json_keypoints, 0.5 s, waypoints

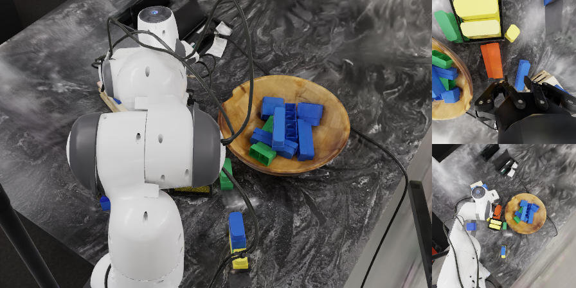R 516 255 101, 9 3 -100, -27 96 1, 49. Camera -258 -250 1070, 58 27 -77, 43 -90 0
{"arm": {"points": [504.6, 250.7, 220.0, 525.0, 221.4, 100.3, 506.3, 288.0, 100.8]}}

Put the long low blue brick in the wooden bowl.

{"arm": {"points": [535.7, 293.4, 198.2, 544.8, 260.4, 78.1, 531.0, 328.3, 78.3]}}
